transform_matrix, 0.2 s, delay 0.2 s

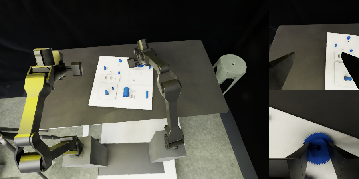R 533 -134 33, 53 11 -84, 22 -98 1, 31. L 352 246 265, 75 -1 -66, -2 -100 -1, 86. Camera -115 -49 865, 47 -3 -88, -8 -100 0
right matrix: 0.818 0.217 0.532 0.533 0.185 -0.976 0.112 -0.134 0.544 0.007 -0.839 0.033; gripper: 0.031
left matrix: 0.660 -0.021 0.751 0.352 -0.019 -1.000 -0.012 0.246 0.751 -0.006 -0.660 0.265; gripper: 0.086

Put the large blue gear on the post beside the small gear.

right matrix: 0.817 0.230 0.528 0.532 0.197 -0.973 0.119 -0.123 0.541 0.007 -0.841 0.058; gripper: 0.019
left matrix: 0.660 -0.022 0.751 0.352 -0.019 -1.000 -0.013 0.246 0.751 -0.006 -0.660 0.265
